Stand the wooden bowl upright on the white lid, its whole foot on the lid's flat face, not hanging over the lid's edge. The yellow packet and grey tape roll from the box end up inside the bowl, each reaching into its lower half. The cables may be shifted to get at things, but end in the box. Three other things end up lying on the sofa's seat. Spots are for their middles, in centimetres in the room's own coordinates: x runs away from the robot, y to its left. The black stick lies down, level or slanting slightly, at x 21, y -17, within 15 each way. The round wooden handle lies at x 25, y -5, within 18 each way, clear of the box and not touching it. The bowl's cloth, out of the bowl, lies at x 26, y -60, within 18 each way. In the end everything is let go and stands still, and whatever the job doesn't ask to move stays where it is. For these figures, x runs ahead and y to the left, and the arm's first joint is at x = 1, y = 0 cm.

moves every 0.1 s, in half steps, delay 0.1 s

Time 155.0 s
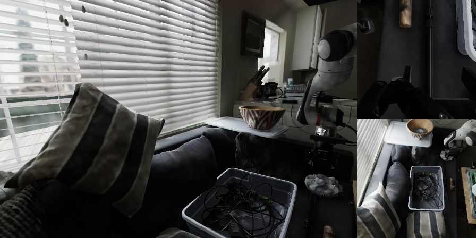C512 R675611460475592470425500566077e651464409

R487376517500502498514
R494424502500502498507
R501466490
R505490484
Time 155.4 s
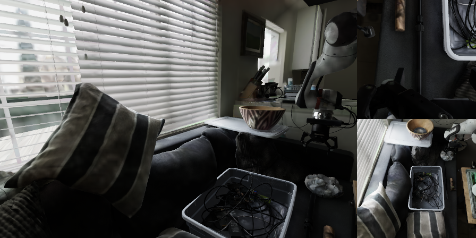C512 R673599463474592471425500566088e650457404

R507496486
R507494490
R504494496
R502492500
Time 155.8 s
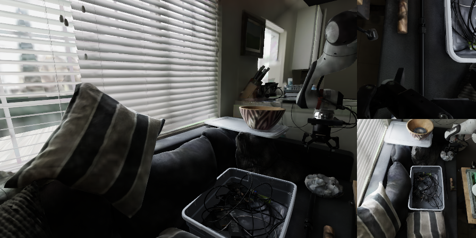C512 R674600461475592469425501566088e650457404

R500492502
R500494502
hold
hold
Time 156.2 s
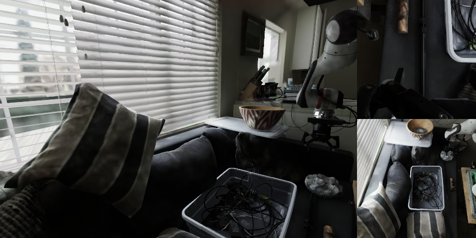C512 R674598461475592470425501566088e650456403

hold
R502504502
R502504502
hold
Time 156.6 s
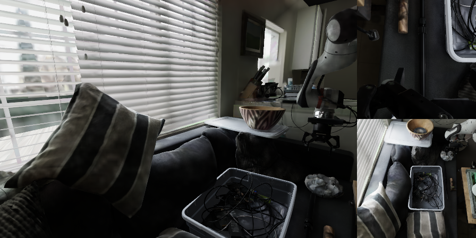C512 R674598461475592470425501566088e650456403

hold
hold
hold
hold
